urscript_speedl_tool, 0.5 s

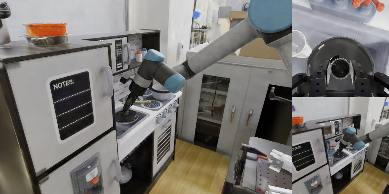R -90 398 800, -45 89 11, 24 0 97, 29. Camera 440, 0 39 92, 100 0 0

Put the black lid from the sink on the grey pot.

speedl(in_tool([-0.036, 0.087, -0.112, 0.00, 0.00, 0.00]), a=5)
rq_move(254)
